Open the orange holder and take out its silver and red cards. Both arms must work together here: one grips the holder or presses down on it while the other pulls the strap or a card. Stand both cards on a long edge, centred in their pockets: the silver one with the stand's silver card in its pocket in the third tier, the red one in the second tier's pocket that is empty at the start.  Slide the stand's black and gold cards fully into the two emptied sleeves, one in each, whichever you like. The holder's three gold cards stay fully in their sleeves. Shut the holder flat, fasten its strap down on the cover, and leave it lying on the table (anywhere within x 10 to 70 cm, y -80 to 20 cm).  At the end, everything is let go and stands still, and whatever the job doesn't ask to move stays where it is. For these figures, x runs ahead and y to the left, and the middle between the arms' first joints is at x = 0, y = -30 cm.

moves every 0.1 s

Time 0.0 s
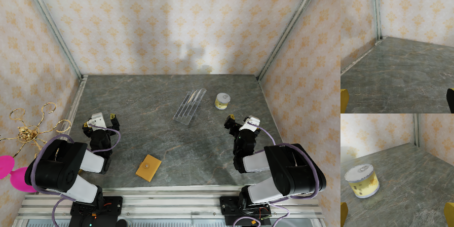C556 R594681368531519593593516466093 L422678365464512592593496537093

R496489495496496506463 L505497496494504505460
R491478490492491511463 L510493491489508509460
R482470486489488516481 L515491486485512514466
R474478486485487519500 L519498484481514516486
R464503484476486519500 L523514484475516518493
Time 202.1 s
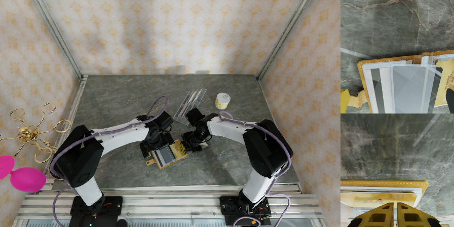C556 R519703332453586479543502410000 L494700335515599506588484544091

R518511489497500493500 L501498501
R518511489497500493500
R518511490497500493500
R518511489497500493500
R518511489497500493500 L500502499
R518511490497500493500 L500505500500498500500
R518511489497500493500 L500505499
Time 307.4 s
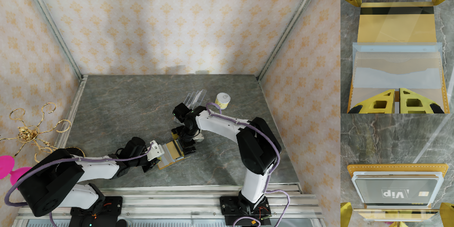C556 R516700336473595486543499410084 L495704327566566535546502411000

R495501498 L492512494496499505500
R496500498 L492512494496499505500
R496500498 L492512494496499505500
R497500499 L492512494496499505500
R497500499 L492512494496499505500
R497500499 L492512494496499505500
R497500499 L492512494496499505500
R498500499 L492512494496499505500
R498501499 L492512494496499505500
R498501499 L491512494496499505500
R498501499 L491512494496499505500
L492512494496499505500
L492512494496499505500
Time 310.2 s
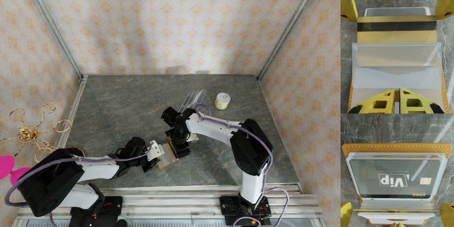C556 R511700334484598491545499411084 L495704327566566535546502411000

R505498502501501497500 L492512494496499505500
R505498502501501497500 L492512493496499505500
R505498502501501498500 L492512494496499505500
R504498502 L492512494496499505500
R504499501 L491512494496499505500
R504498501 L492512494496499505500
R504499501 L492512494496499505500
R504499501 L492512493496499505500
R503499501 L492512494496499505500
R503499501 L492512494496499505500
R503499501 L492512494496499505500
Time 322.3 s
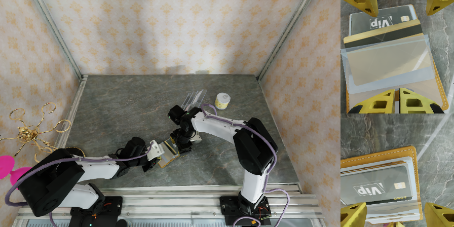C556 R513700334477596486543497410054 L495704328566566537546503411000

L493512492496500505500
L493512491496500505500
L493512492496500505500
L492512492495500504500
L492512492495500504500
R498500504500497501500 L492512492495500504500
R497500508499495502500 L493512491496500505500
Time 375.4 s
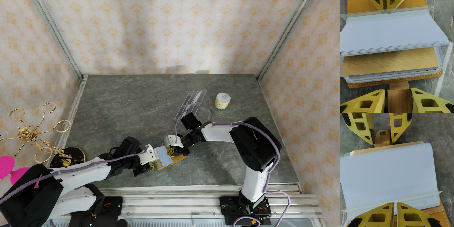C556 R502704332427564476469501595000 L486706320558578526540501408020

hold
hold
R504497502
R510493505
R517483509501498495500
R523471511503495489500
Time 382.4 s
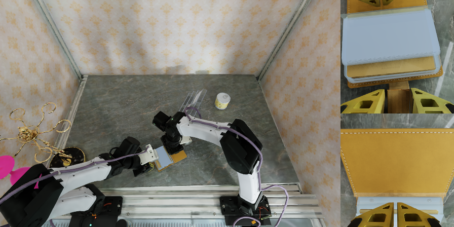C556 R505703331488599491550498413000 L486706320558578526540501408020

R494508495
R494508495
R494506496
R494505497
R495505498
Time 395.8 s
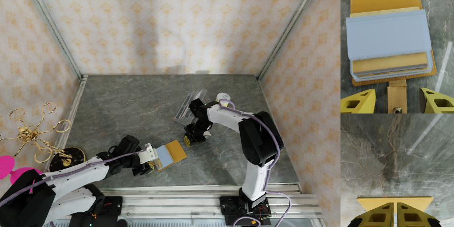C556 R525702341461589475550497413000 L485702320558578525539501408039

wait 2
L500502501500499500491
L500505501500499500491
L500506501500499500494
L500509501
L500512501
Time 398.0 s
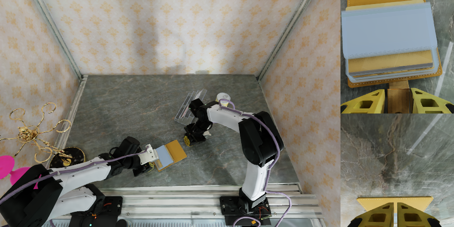C556 R525702341461589475549497413000 L486705320558578526540501408020

L499500500500500500489
L499500500500500500490
L500500499500500500490
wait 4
L499498500502500497490
L499496499504500494490
L499494499505500491490
L499493499505501490490
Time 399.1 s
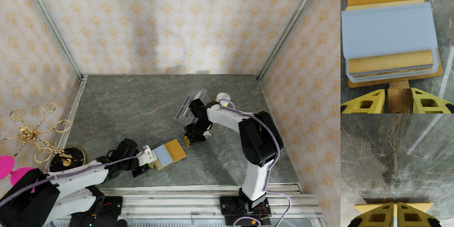C556 R525702341461589475549497413000 L485705320561573530541503409020

L501492499505501489490
L502490499505502488490
L503492499504502491490
L504493499502502494490
L505493499501503496490
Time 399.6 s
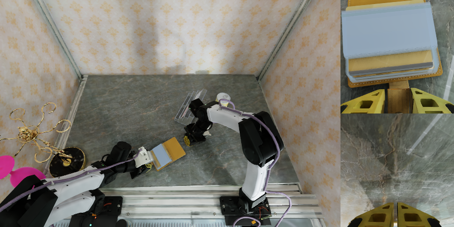C556 R525702341461589475549497413000 L484704320566567534542504409020

L505494499501503496490
L505494499501503496490
L505494499501503496490
L505494499501503497490
L505494500501502497490
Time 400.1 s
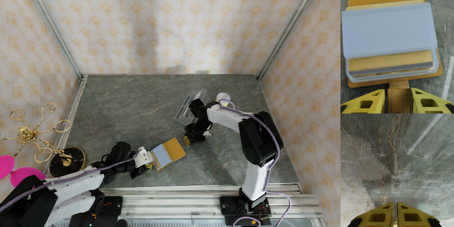C556 R525702341461589475549497413000 L484704319568566532541502409020

L504495501502501498490
L503495502
L502496502
L501497502
L501498502
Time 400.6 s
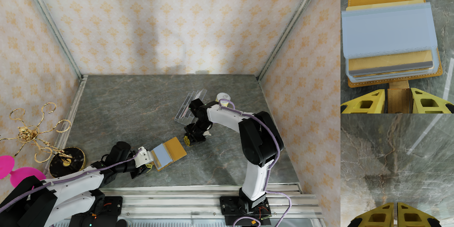C556 R525702341461589475549497413000 L485703319569564533541503409020

hold
hold
hold
hold
R492502496500500500530
R485503492500500500530
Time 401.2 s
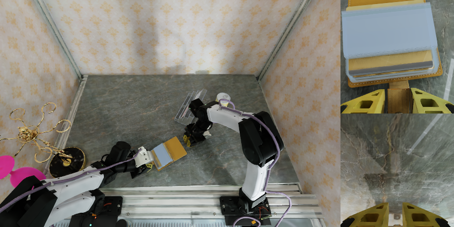C556 R525702341461589475549497413019 L485702320569564533541503409020

R481502490500499500519
R479500490
R482494492
R486487495
R486481497
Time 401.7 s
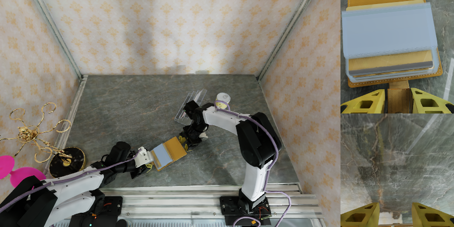C556 R521701338462589474549496413029 L485703320569565533541503409020

R483476495
R484481494 L501498501
R488489494 L502498500
R492496495 L502497500
R495498496 L502497500
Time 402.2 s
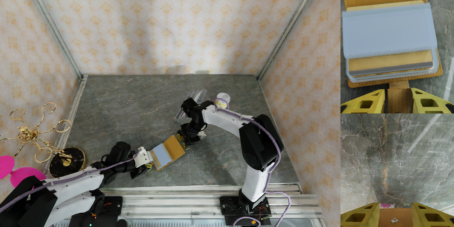C556 R518697338461589476549498413029 L484703320568565534542504409020

R495498496 L502497500
R495498496 L502497500
R495498497 L502497500
R497498498 L502497500
L502498500
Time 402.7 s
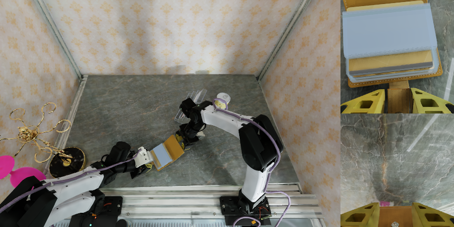C556 R517696337461589475549498413029 L484703320569565534541504409020

hold
hold
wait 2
R498501499 L501502501498500503490
R496502498 L501504501496500506490
R493502497 L500506502494500510490
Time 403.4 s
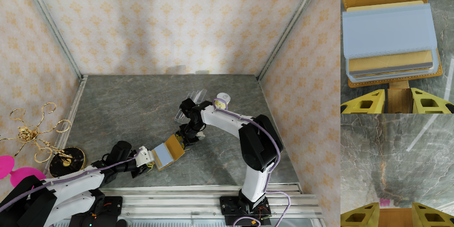C556 R516696336461589475549497413029 L486701320569564532539504408020

R492503496 L497511501492499513490
R491504497 L493517499491498515490
R491504498 L490521497491497517490
R485503496 L488520496492497515490
R479501494 L487517496494497512490
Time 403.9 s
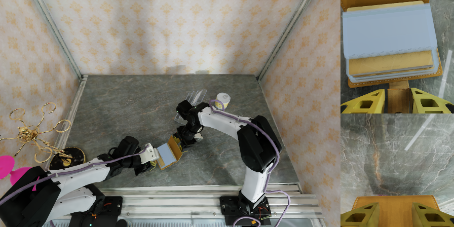C556 R513696333462589473550495414029 L488702321564572527538502407020

R474500493 L487515497495497509490
R474500495503502501500 L488514497496497508490
R480501500503502501500 L489512498497497508490
R482502501503502501500 L490511499497497507490
R484503502503502501500 L492509499498498506490
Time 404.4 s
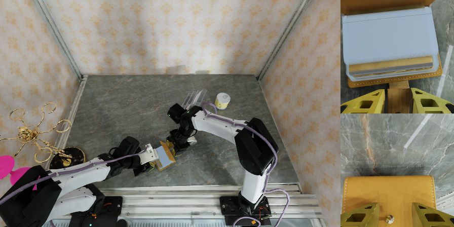C556 R506695329462589473550495414029 L487704320560575527539501408020

R485504503503502501500 L494506499498499504490
R488505504503502500500 L496503499
R489506505503501500500
R489508505503501500500
R489510504
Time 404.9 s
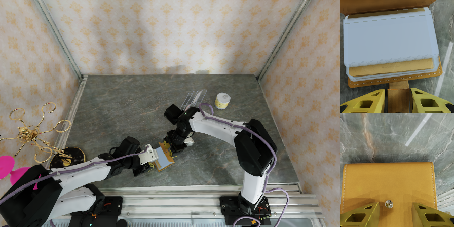C556 R503694327461588473550496413029 L485705320557578526540501408020

R489511503
R490512504
R492512506
R494512507
R496512508
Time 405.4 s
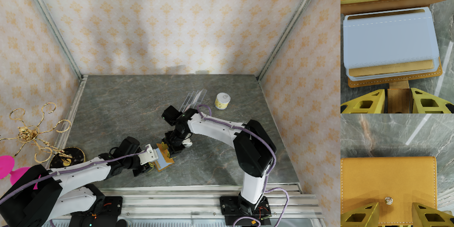C556 R501693326461588474550496413029 L485705320557578526540501408020

R496512508
R496512508
R497511507
R499507505
R500503503
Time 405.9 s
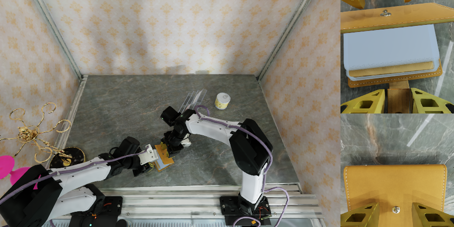C556 R500696327461589475549497413029 L485705320557578526540501408020

R501501502
hold
hold
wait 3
R503506500499500501500
R504510501
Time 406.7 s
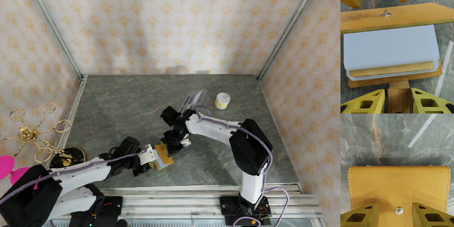C556 R499696328461589477549499413029 L485705320557578526540501408020

R504510501
R503513497497500501500
R501514495496500502500
R501513495496500502500
R500513494496500503500
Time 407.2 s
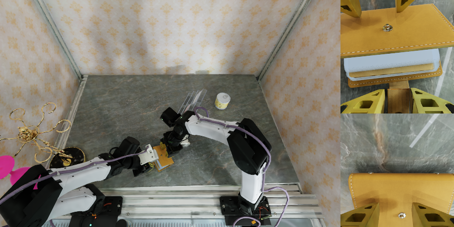C556 R499699329460589477549500413029 L485705320557578526540501408020

R498512493495499503500
R499510493495499503500
R500509493495500502500
R502509493496500502500
R502508493496500502500
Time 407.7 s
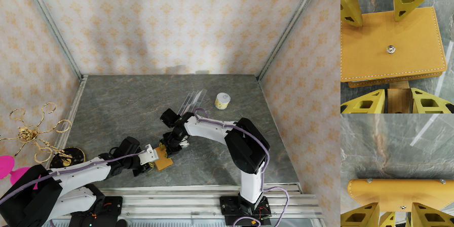C556 R498701329458588477549500413029 L485705320557578526540501408020

R503509493496500501500
R503508493496500501500
R503508492495500501500
R504508492495500501500
R504508492495500501500
R504508492495500501500
R503508492496499500500
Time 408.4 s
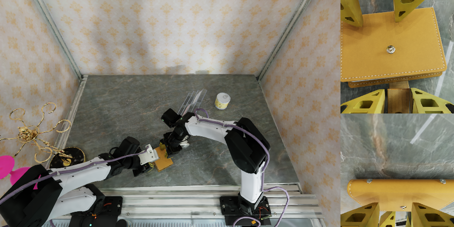C556 R498701329457587476549500413029 L485705320557578526540501408020

R504508494
R504508494
R504508494
R504507495
R504507495
R504507495 L500500500500500500521
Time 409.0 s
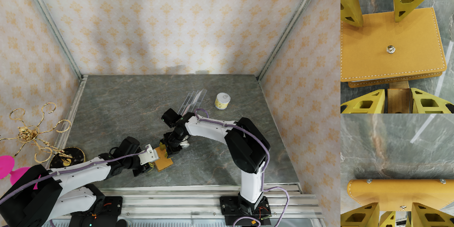C556 R498701329456586475549500413029 L485705320557578526540501408022

R504507495 L500501500500500500521
R503507495 L500500500500500500514
R503506495
R503506495
R503506495
R503506495
R503506495
R503506495
R503506495
R503506495
R503506495
R503506495
R503506495
R503506495 L498495498501499498500
R503506495 L495489497501499496500
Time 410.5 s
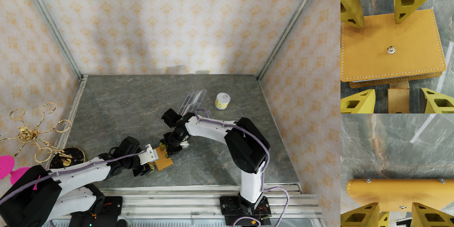C556 R498701329456586475549500413029 L486704320558577527540502408039

R503506495 L492489495501499496500
R503506495 L489496492500499497500
R503506495 L488505489
R503506495 L487508489497500500500
R503506495 L488505491498501499500
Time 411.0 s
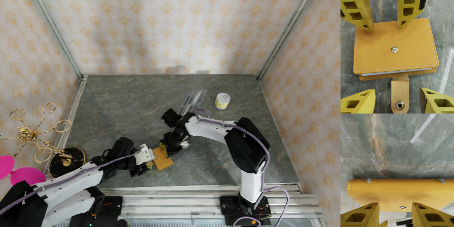C556 R498701329456586475549500413029 L483700320562572530542502409039

R503506495 L489503491499501498500
R503506495 L492504491
R503506495 L495505492
R503506495 L496506493
R503506495 L496507495
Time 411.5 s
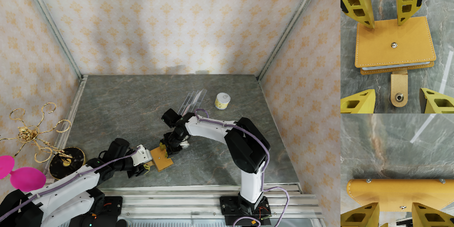C556 R498701329456586475549500413029 L481699318564571530541502409039

R503506495 L496506495
R503506495 L497506496
R503506495 L497505496
R503506495 L498503498
R503506495 L499502499
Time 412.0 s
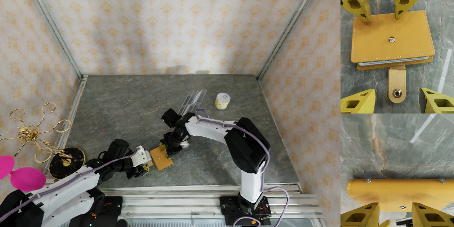C556 R498701329456586475549500413029 L481701317563572529541501409039

R503506495
R503506495
R503506495
R503506495
R503506495 L501503501500500500492
R503506495 L501506501500500500492
R503506495 L501506501
R503506495 L502505503
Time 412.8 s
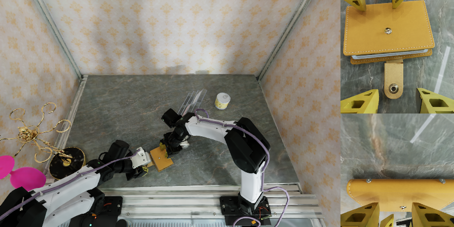C556 R498701329456586475549500413029 L480704316562573527541499409032

R503506495 L504503506503500498500
R503506495 L504502506503500498500
R503506495 L504502506503500498500
R503506495 L505502507503500498500
R503506495 L505502507503500498500
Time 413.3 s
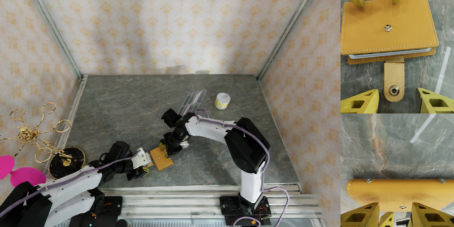C556 R498701329456586475549500413029 L480705317563573527540500409032

R503506495 L503501505
R503506495 L501501503
R503506495 L500502502
R503506495 L500502502
R504506495 L500502502
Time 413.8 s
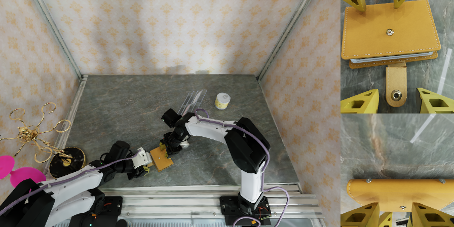C556 R498701329456586475549500413029 L481705317564572528540500408032

R503506495
R503506495
R503506495
R503506495
R503506495
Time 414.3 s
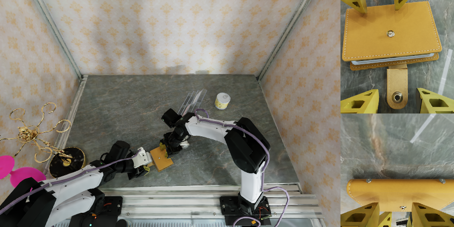C556 R498701329456586475549500413029 L481705318564571529540501408032

R503506495 L499501499
R503506495 L499501499
R503506495 L499501499
R503506495 L499501499
R504506495 L499501499
R504506495 L499501499
R503506495 L498501500
R503506495 L498501500
R503506495 L498501500
R503506495 L499501499
R503506495
R503506495
R504506495 L498501500
R503506495
R503506495
R503506495 L500501499500500501485
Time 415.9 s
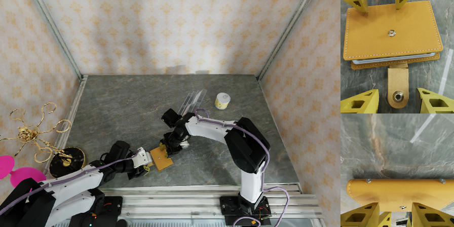C556 R498701329456586475549500413029 L481706318564571529541501409028

R503506495 L500501499500500500485
R503506495 L500501499500500500492
R504506495
R503506495
R504506495
R503506495
R504506495
R504506495
R504506495
R504506495
R504506495
R503506495
R504506495
R504506495 L499495499
